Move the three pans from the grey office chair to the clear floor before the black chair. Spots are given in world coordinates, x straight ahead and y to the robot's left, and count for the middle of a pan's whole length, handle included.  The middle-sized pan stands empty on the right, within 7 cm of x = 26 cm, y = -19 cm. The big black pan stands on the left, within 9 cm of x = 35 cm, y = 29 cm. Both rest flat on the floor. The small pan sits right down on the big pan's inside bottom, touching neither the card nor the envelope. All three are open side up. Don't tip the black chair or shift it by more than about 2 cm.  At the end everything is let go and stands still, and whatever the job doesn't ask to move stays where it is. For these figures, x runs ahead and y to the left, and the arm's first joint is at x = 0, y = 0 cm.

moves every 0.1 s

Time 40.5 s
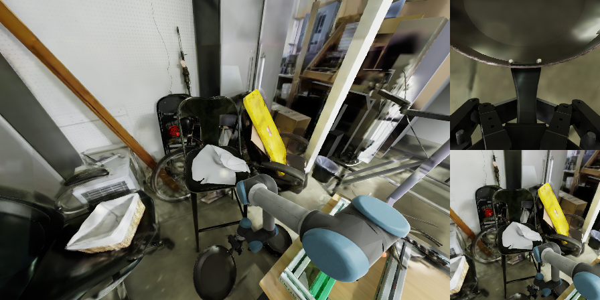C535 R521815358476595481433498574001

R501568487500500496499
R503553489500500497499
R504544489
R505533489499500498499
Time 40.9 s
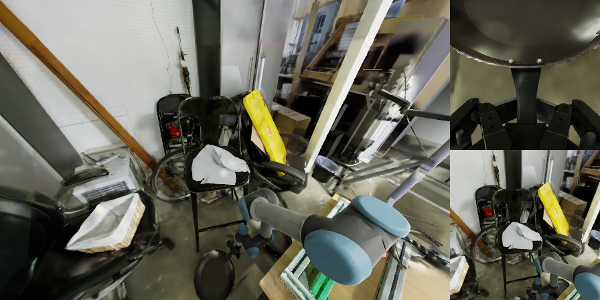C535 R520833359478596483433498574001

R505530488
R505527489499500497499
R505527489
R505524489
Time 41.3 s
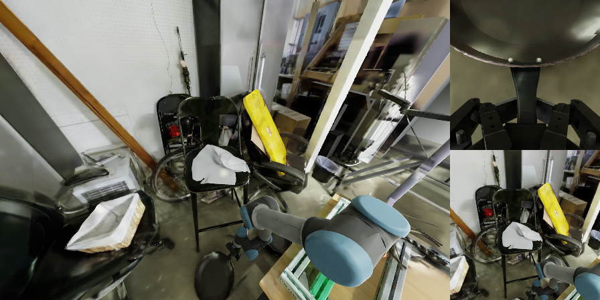C535 R520841359479596484433498574001

R506521488
R506514488
R506509488
R506505488
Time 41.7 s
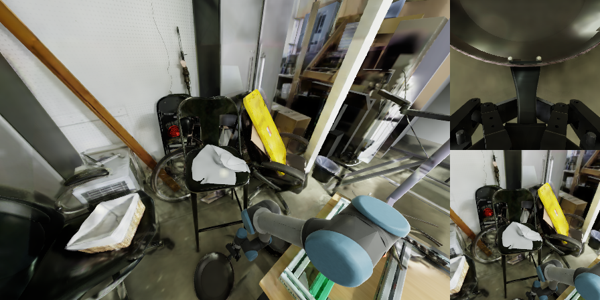C535 R520844359479596484433498574001

R506505488
R506505488
R504503491
R503502495
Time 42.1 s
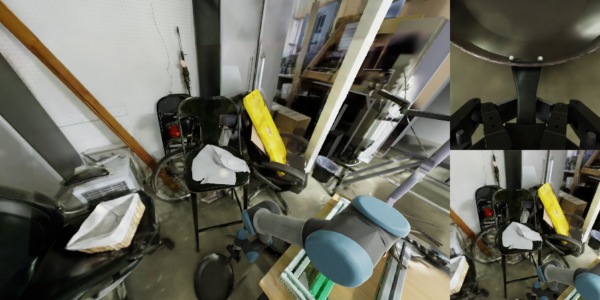C535 R521845357480596482433500574001

R502501497
R501501498
hold
hold
hold
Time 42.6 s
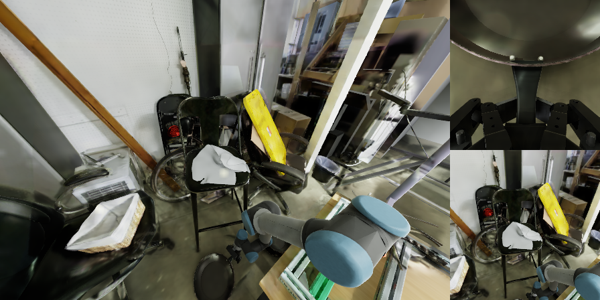C535 R522846356480596482433500574001

R500500500501500499540
R500500500501500499540
R500500500500500500540
R500500500500500500534
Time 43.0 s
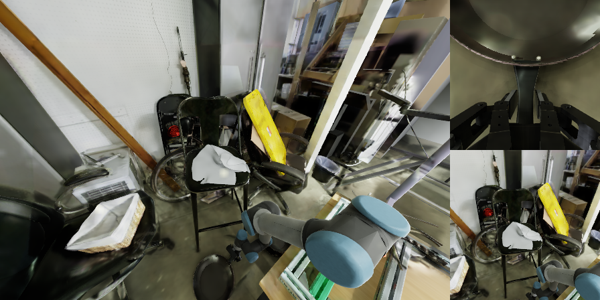C535 R522846356481597482433500574031

R500500500500500500522
R500500500500500500509
hold
hold
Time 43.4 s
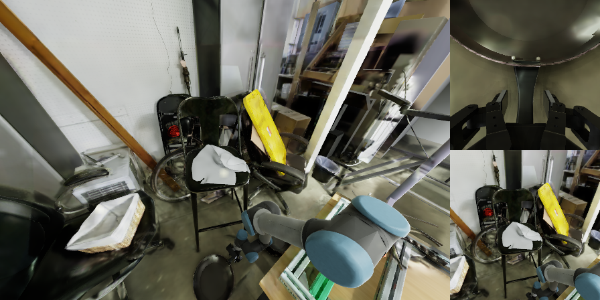C535 R522846356481596482433500574047

hold
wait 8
R501495501
R503490502
R507476505501504499500
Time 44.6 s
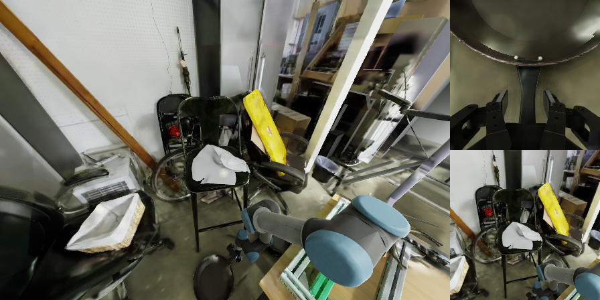C535 R523843356481596482433501575047

R510466509502507499500
R516462510503517497500
R520465510503524496500
R525474507504535493500
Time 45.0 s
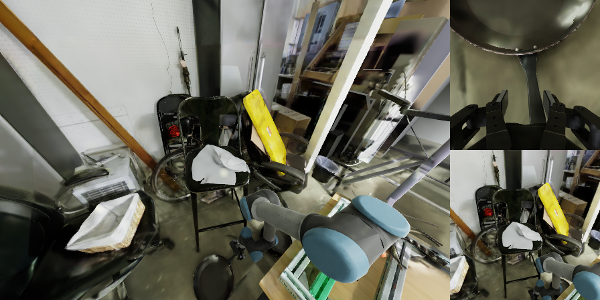C535 R529831357482598489452501588047

R528479506504540492500
R530487503503545490500
R531490502502546490500
R531492502500548490500
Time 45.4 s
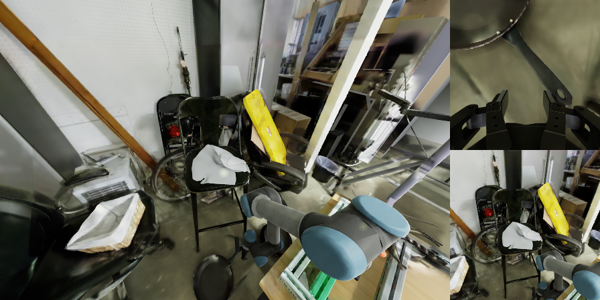C535 R541827357492600500507501600047

R532491502499548490500
R532488503497548490500
R533487503496547490500
R533485505494547492500
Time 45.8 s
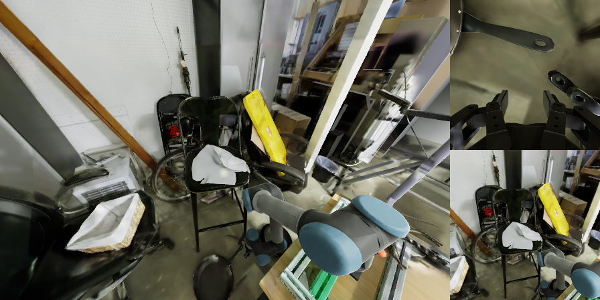C535 R553823357504600496563501577047

R533485507494548493500
R531485512494549496500
R529486515496549497500
R527489521498549499500
